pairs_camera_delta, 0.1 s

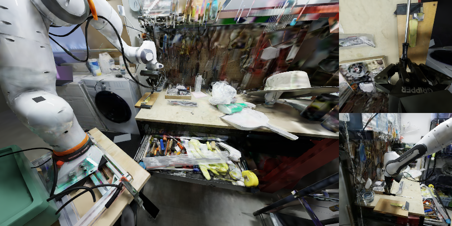R -131 -213 880, 2 78 62, -96 -15 23, 24. Camera 442, -2 -81 -59

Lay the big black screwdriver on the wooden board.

position x=-7 y=+3 z=+51 rotation rx=-1.0 ry=-3.9 rz=-3.5 grip=-24
